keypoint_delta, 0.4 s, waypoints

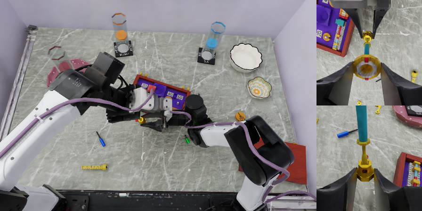R -14 770 275, -99 12 2, 1 -9 100, 26. L -56 647 260, 58 81 8, -1 11 -99, 43. Camera 851, 4 92 40, 100 -5 0

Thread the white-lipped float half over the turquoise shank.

R500500500500499515500501485 L500503503499499512498503485
